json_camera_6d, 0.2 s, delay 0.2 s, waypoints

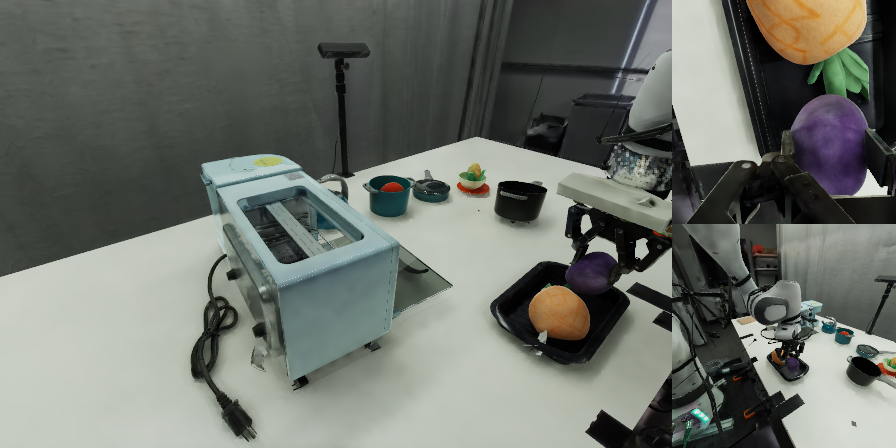R 452 76 575, 3 85 53, -47 -45 76, 51. Camera 457, -3 -86 -52
{"arm": {"position": [0.452, 0.076, 0.575], "rotation": [-0.880, 0.274, -0.388, -0.474, -0.453, 0.755], "gripper": 0.051}}

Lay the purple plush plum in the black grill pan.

{"arm": {"position": [0.453, 0.097, 0.580], "rotation": [-0.884, 0.259, -0.388, -0.466, -0.447, 0.764], "gripper": 0.012}}
